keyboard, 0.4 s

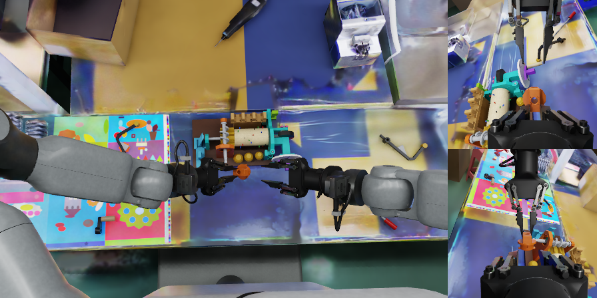R 104 947 195, -71 67 23, -2 -34 94, 36. L 31 989 207, 67 70 25, 1 33 -95, 18. Camera 1135, 0 96 26, 100 0 0

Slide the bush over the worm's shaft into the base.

L> d9 f2 w1 i1 l1 x18
